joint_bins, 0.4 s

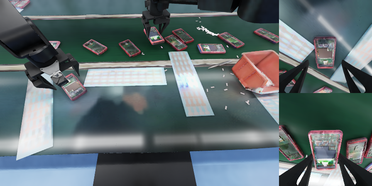R joints -93 3 112 -45 -112 -20 75, 725 -42 50, 1 -1 -100, 33 -95 1, 62. L joints 88 -59 -90 107 39 -88 -41, 448 291 51, 0 0 -100, -69 72 0, 85. Torso joints 185. Base. Camera 220 27 355, 50 0 -87, 0 -100 0

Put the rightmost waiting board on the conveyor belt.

134 126 128 132 127 120 123 52 143 128 110 132 110 135 151 219 128 128 128 128
